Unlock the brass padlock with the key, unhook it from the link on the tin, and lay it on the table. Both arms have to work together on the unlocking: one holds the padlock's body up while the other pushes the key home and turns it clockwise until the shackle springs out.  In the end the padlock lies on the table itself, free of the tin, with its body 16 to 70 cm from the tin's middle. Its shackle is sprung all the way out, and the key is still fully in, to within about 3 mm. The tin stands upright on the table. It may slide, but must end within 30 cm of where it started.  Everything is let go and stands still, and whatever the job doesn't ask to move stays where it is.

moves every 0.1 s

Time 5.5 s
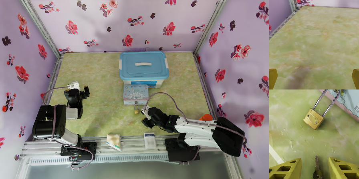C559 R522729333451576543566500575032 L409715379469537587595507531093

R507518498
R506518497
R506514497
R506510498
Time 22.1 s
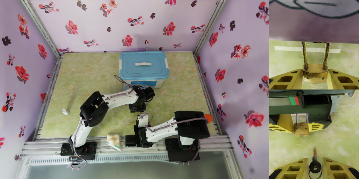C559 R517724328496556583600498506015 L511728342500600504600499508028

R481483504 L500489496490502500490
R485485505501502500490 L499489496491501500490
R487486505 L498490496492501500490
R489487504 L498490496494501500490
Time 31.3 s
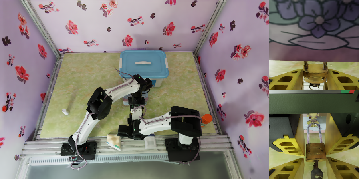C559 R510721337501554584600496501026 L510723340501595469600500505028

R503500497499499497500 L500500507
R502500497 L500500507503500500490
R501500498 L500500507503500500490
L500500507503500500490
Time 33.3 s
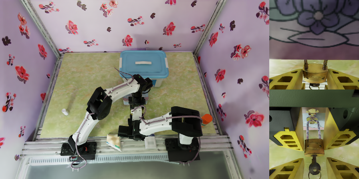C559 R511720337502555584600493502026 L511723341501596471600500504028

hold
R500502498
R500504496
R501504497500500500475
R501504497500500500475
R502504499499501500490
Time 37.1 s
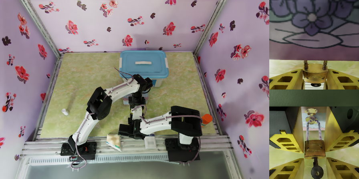C559 R511722338502555583600494502025 L511723341502596472600500505028

hold
hold
R499499496
R497498495
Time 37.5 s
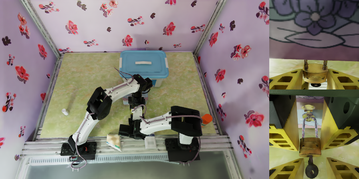C559 R512723337503557582600491503025 L510723341501596471600501505028

R496497495503500502500 L502501502
R496497496503501503500 L502501502
R496497498503501503500 L502501504
R496495500503501503500 L502501505
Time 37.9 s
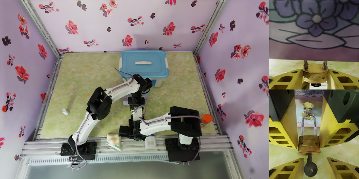C559 R512723336503557582600491503025 L510722340501595469600501505028

R495495500503501503500 L502501505
R495495500503501503500 L502501504
R495495500503501503500 L502501504
R495494501503500503500 L502501505
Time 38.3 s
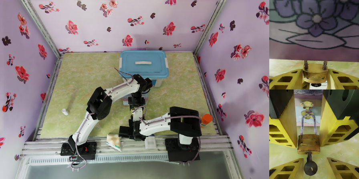C559 R512724336503557582600491502025 L510722340501595469600501505028

R495494501503500503500 L502501504
R495494502503500502500 L503501504
R495494502503500502500 L502501504
R495495502502500502500 L502501504
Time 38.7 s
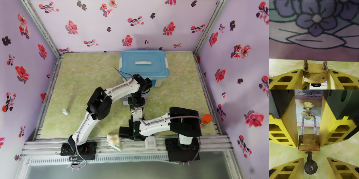C559 R512723336503556583600492502025 L510722340501595470600501505028

R496496502 L503501503
R497497501 L503501502
R497498501 L503501502
R497499500 L502500502
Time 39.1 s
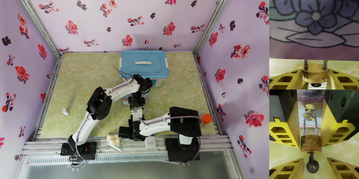C559 R511722336503555583600492502025 L510723341501596471600500505028

R497499500
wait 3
R498500500
R497500500
R497500500500500501475
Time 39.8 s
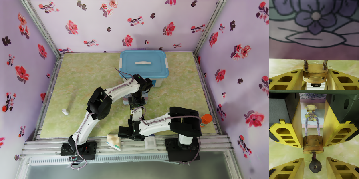C559 R511722336502555583600493502020 L510723341501596471600500504028

R498500500500500501475
R499501500500500501487
R499501500500500501487
R499501500500500501487
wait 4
R499501501500505500490 L501500499
R499501502500509500490 L501500498
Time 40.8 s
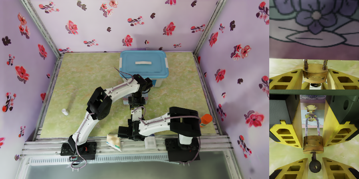C559 R510722336503555584600493500015 L510723341500596472600501504028

R498500504500509501490 L501499496498500499490
R500499505500507502490 L501498493496500498490
R502499506500505503490 L502497490495499498490
R502498506500503503490 L502497488494499498490
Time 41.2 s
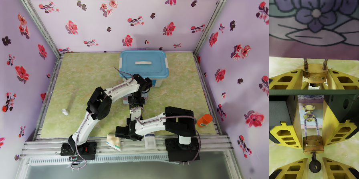C559 R510722337507554584600494496015 L509723342500596473600501504028

R501498509500503503490 L502496485493499498490
R501498510500504504490 L501496483492499498490
R502498509500503503490 L501496482492499499490
R501498507500502503490 L500496481491500499490
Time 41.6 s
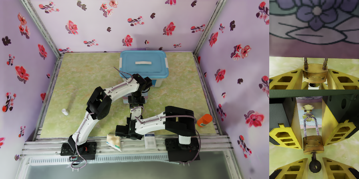C559 R510722338508554584600495494015 L510723343501596474600500504029

R501498506 L500496480491500500490
R501498506500502502490 L500496479491500500490
R501498506 L501496479491500500490
R501498505 L501496479491500500490
R501498505 L500496479491500500490
R501498505 L500496479491500500490
R501497508501502502490 L500496479491500500490
R501496510503501502490 L500496479490500500490
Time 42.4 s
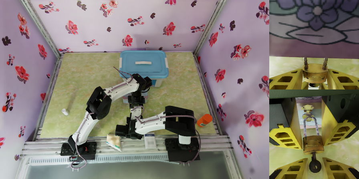C559 R510722338508554584600496494014 L510723343501596474600500504029

R501495513504501502490 L501496479489500500490
R501494514505501502490 L501496478489500500490
R502492515506501501490 L502495476489501500490
R503491516507501501490 L503495475488501500490
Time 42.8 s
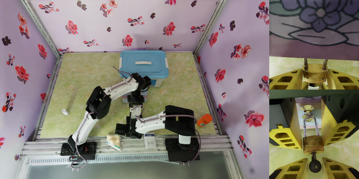C559 R509722340507553584600497494014 L509723345501597475600500505029

R503491515507502501490 L503495474488501499490
R504491514506502502490 L503495473488501499490
R503491510505502501490 L503496473488501500490
R503492509505501501490 L502496473488501500490
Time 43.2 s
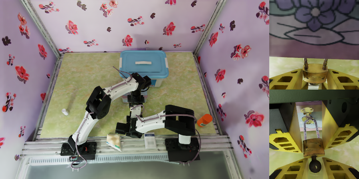C559 R509722341507552585600496494014 L509723345502597475600499505029

R503492509505502502490 L502496473488501500490
R503492509505502502490 L502496473488501500490
R503492509505502502490 L502496473488501500490
R503491509505502502490 L502496473488501500490
R503493508504502501490 L502497477490500500490
R502495507502501501490 L502498480492500500490
R502496506 L502499483493500500490
R502498505500501501490 L502499486495500500490
R502499505 L502500489496500500490
R502499504499501501490 L502500490496500500490
R501499504499502508490 L502500489496500500490
R501499504499502516490 L502500489496500500490
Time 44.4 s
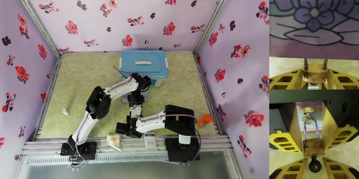C559 R509722341507552585600497494014 L509723345502597475600499505029

R501499504499503522490 L502500489496500500490
R501499504498503525490 L502500489496500500490
R499499504498503526490 L501500489496500501490
R499499504498503527490 L501500489496500501490
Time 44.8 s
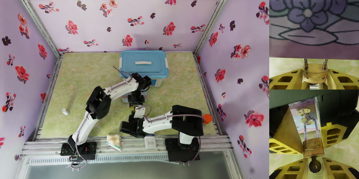C559 R510722341496553585598519493014 L510723345502597475600499505028

R498499504498504528490 L500500489496500501490
R498499504498504529490 L500500490496500501490
R497498504498504530490 L499500490496500501490
R497498504498504530490 L499500490496500501490
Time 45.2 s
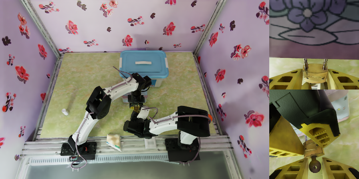C559 R510723341485550585590542491014 L510723345502597475600499505028

R497498504498504530490 L499500489496500501490
R497498504498503530490 L499500490496500501490
R497498504498503530490 L499500490496500501490
R496497504497503531490 L500500490496500501490
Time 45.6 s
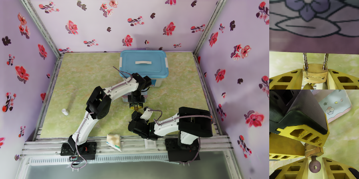C559 R509723341475545586577563489014 L510723345502597475600499505028

R497497504497502523490 L500500490496500501490
R496497504497501516490 L499500490496500501490
R497497504498500503490 L500500490496500501490
R497498504498500493490 L500500490496500501490
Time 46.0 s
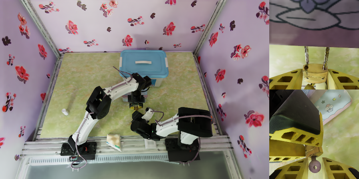C559 R509723341471543586570570488014 L510723345502597475600499505028

R498498504498499486490 L500500490496500501490
R498498504498499480490 L500500490496500501490
R500498503499498477490 L501499490496500500490
R501498503500498475490 L502499489495499499490
